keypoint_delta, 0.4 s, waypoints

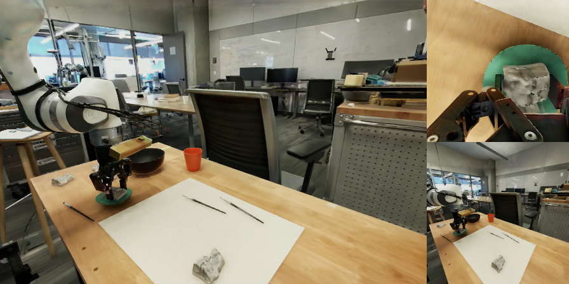R -315 355 590, 0 100 0, -37 0 -93, 49. Camera 387, -1 31 95, 100 2 0

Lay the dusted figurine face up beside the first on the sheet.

R500473499485500463515501538
